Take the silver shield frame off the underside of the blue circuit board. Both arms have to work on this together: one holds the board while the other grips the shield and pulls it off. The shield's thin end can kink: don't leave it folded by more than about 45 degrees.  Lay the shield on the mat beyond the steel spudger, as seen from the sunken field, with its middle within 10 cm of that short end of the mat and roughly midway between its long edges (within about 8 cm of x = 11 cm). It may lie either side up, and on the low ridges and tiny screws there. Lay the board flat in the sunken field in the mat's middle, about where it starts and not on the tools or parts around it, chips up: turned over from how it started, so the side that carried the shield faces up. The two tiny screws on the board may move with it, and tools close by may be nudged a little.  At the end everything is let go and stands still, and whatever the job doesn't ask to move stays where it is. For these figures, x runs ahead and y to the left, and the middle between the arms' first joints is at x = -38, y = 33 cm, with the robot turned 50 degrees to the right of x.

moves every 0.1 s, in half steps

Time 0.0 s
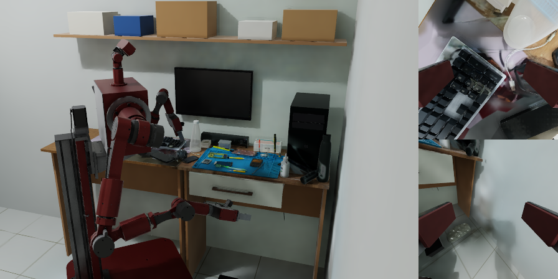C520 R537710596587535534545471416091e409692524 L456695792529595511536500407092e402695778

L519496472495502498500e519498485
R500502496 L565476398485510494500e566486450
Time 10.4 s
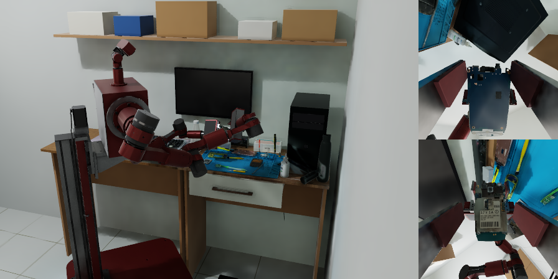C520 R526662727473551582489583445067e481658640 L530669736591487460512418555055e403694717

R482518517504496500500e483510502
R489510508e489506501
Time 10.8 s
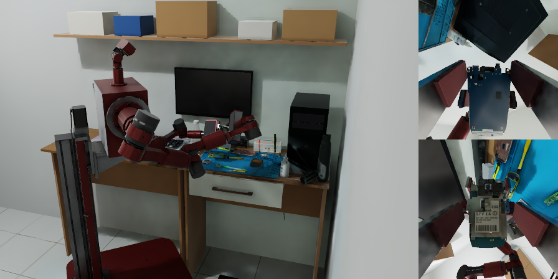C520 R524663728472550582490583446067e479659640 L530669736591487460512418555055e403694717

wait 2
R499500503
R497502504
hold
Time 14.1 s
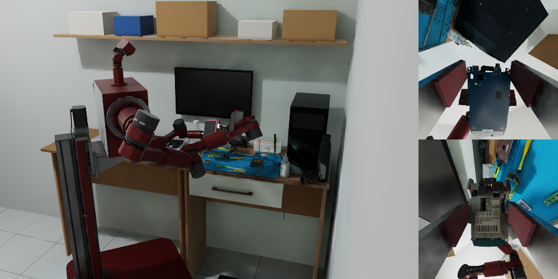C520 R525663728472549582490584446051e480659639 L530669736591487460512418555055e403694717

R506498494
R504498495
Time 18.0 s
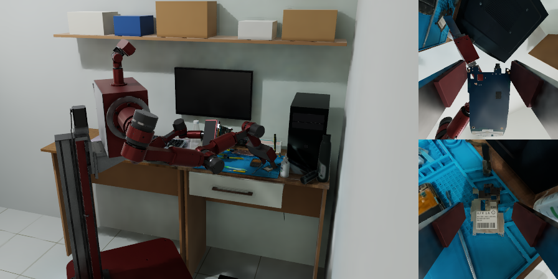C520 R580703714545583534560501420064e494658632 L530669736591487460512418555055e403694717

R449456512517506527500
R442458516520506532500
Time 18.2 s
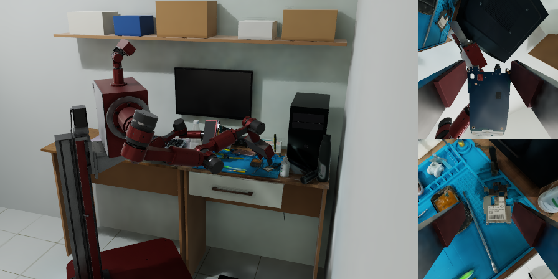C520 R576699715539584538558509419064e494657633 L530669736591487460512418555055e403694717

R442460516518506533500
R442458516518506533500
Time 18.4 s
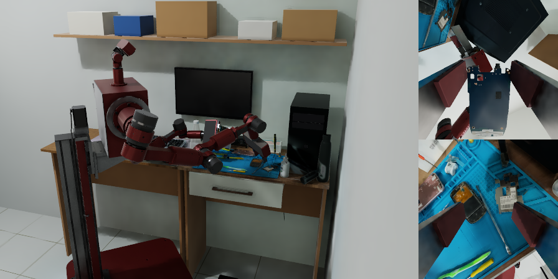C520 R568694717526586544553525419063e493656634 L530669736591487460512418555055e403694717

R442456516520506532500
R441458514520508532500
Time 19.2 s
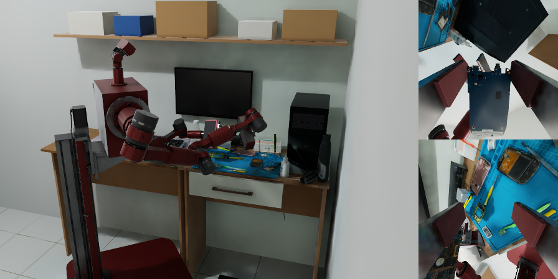C520 R543676723492574567521567429063e488655637 L530669736591487460512418555055e403694717

R442458516520506532500
R441460514518506533500
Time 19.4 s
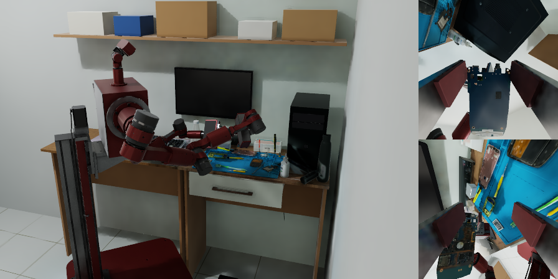C520 R537672725485567573511574434063e485656639 L530669736591487460512418555055e403694717

R440458515518506533500
R440456515520506532500
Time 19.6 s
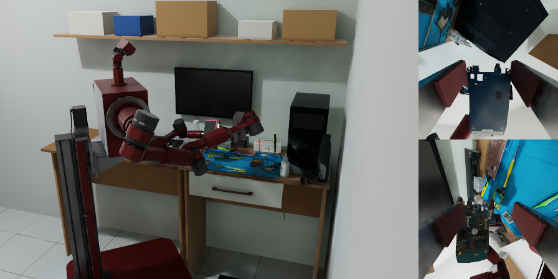C520 R531667726479560578500579439063e481657640 L530669736591487460512418555055e403694717

R442458516520506532500
R466478509512502518500
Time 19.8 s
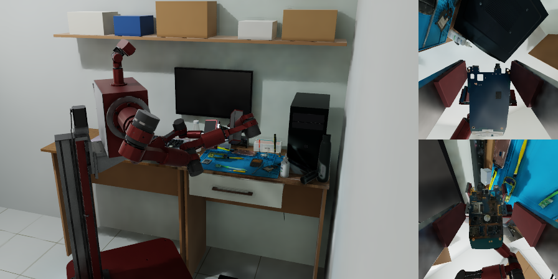C520 R525663728475552581491582444063e477657642 L530669736591487460512418555055e403694717

R490494503
hold
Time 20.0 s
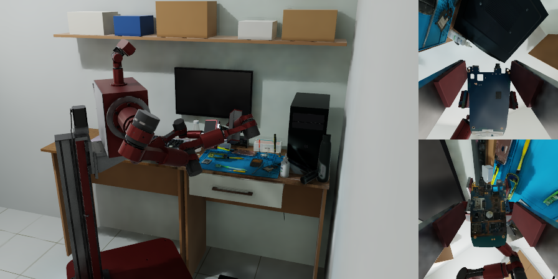C520 R524663728474551582490583445063e477657642 L530669736591487460512418555055e403694717

hold
R496502502e498500501
R489504508503498501500e494502501
R487504509e492502502
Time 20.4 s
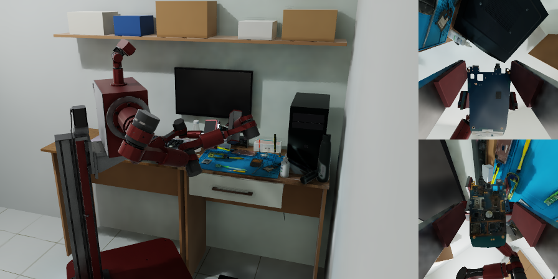C520 R524663729474550582490583446063e476658642 L530669736591487460512418555055e403694717

R493502504e496500502
hold
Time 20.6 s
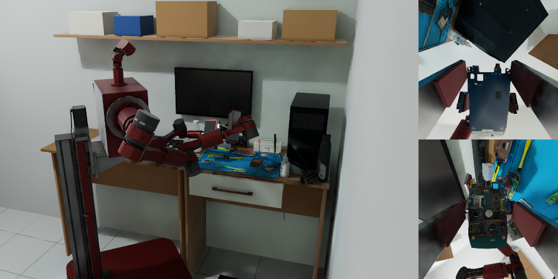C520 R523664729473550582490583446063e476658642 L530669736591487460512418555055e403694717

hold
hold
hold
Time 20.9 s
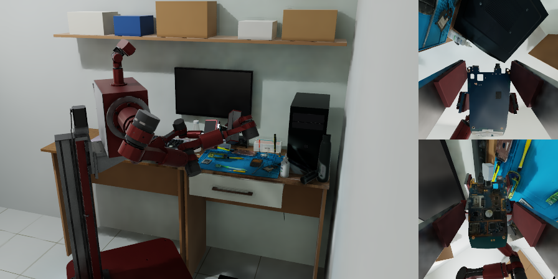C520 R523664729473550582490583446063e476658642 L530669736591487460512418555055e403694717

R500500500500500500480
R500500500500500500480
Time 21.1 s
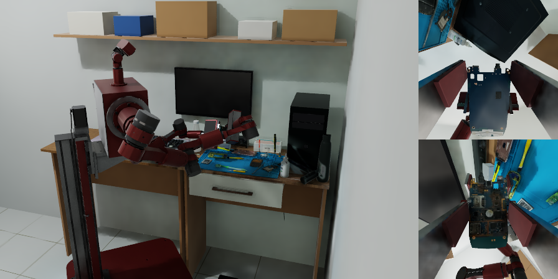C520 R523663729473550582490584446052e476658642 L530669736591487460512417555055e403694717

R498500501500500500492
R500500500500500500493
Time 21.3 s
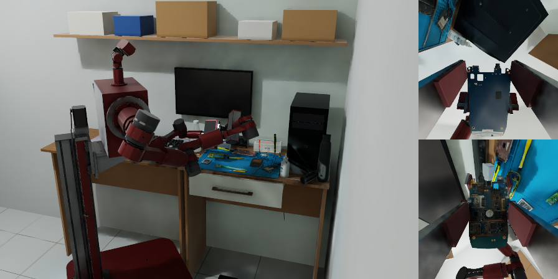C520 R523664729473550582490584446051e475658642 L530669736591487460512417555055e403694717

R500500500500500500493
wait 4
L500500500500500500514
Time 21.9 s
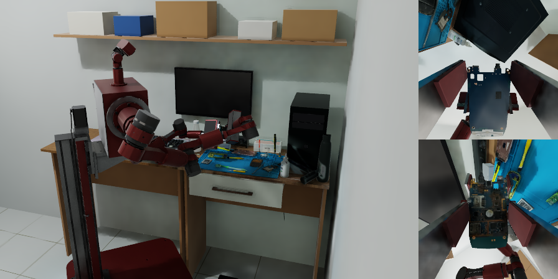C520 R523664729473550582490584446051e475658642 L530669736591487460512418555059e403694717

L500500500500500500514
L500500500502500499505
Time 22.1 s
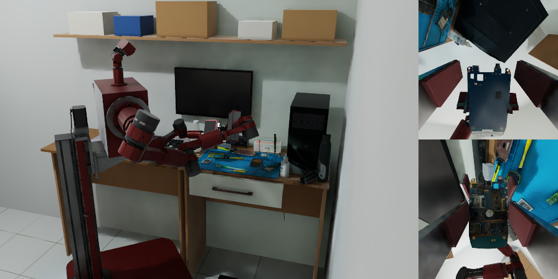C520 R523664729473550582490584446051e475658642 L530669736591487460512418555068e403694717

hold
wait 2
L490504508
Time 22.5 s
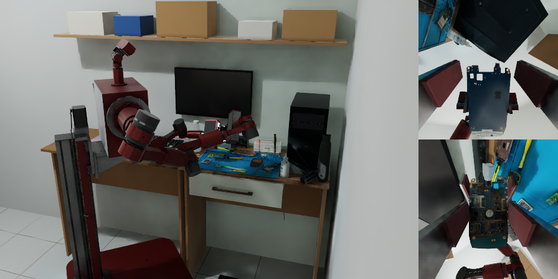C520 R523664729473550582490584446051e475658642 L530669736591487460512418555068e403694717

L483506514
L486506512
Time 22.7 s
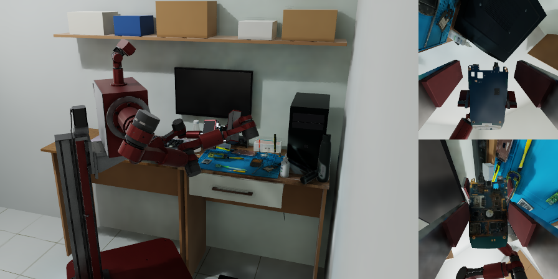C520 R523664729473550582490584446051e475658642 L528670737591486460512418555068e402695717

L479462525
L468418541
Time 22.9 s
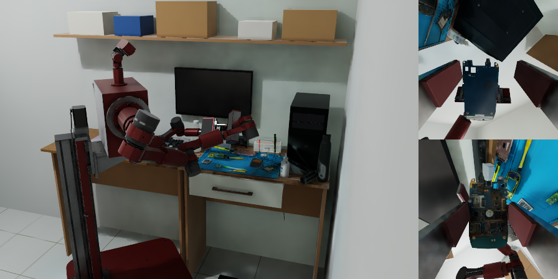C520 R523664729473550582490584446051e475658642 L526667739591487460513418556068e402695718

L463402545
L463404545
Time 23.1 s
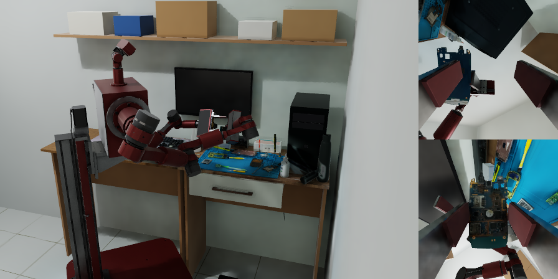C520 R523664729473550582490584446051e475658642 L522656744590486460512418556068e405694720

L463404545
L463402545
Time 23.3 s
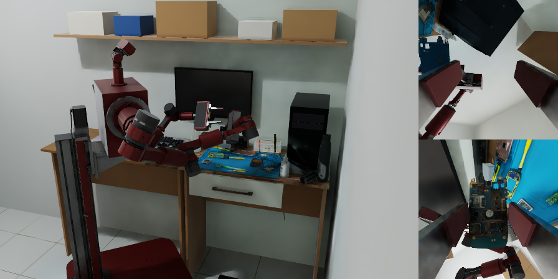C520 R523664729473550582490584446051e475658642 L517644750590486460512418556068e410693726

L463402545
L464402547
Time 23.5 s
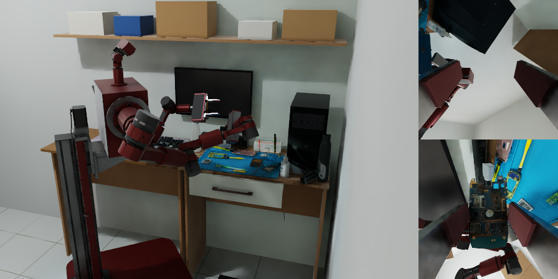C520 R523664729473550582490584446051e475658642 L513633755590486460513418556068e414692731

L480444527
L495484507
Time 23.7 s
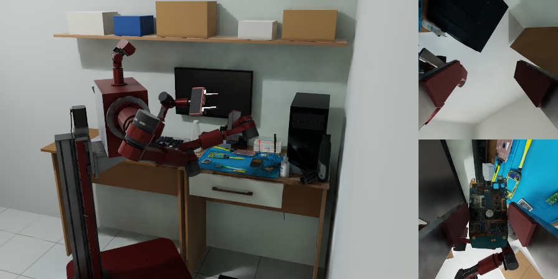C520 R523664729473550582490584446051e475658642 L512628757591486460512418555068e417691736

hold
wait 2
R495510507496498497490e501498502
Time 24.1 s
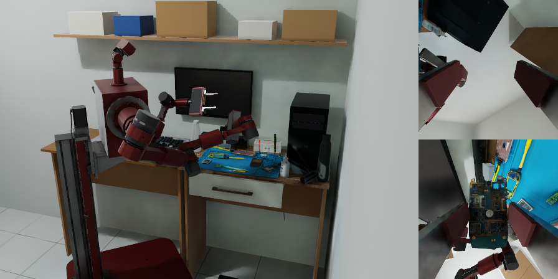C520 R523664729473550582490583446051e475658642 L512628757591486460512418555068e417691736

R484536520483496489490e494498506
R470570532468496479490e485498510
